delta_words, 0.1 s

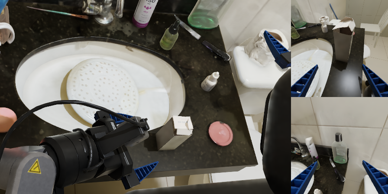R 461 501 485, -39 27 88, 91 2 40, 101. L 184 675 267, 82 38 42, 45 3 -89, 101. Camera 721, 24 85 47, 96 -27 0

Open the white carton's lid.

L right 14 up 5 near 15 tipaway 2 cw 3 tipright 3
